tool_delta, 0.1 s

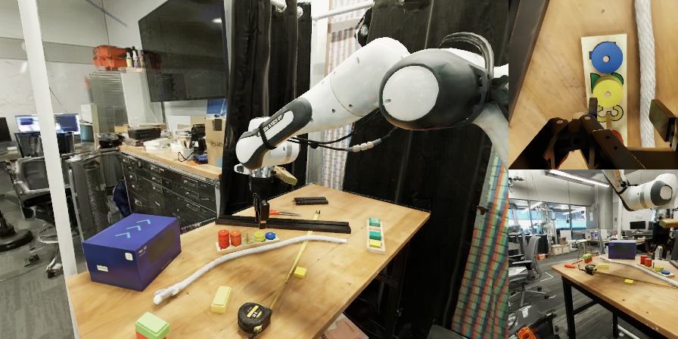R 9 389 774, -3 100 1, 18 1 -98, 51. Camera 470, -1 25 97, 100 3 0

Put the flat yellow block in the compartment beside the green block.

R527563492498503520499
